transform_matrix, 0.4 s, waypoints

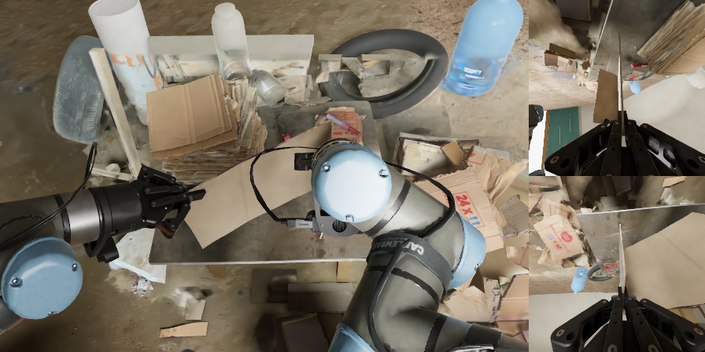R 471 -19 323, 70 4 -71, -1 100 4, 4. L 399 209 319, 58 -65 -48, 81 54 23, 4. Camera 0 6 864, 62 13 -77, 8 -99 -10
right matrix: -0.712 -0.012 0.702 0.471 0.019 0.999 0.037 -0.019 -0.702 0.039 -0.711 0.323; gripper: 0.004
left matrix: -0.110 0.806 0.581 0.399 0.527 0.543 -0.654 0.209 -0.843 0.235 -0.484 0.319; gripper: 0.004

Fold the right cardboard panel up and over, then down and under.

right matrix: -0.711 0.051 0.702 0.476 0.082 0.997 0.011 -0.011 -0.699 0.066 -0.712 0.325; gripper: 0.000
left matrix: -0.125 0.782 0.611 0.394 0.513 0.578 -0.635 0.202 -0.849 0.234 -0.473 0.317; gripper: 0.000
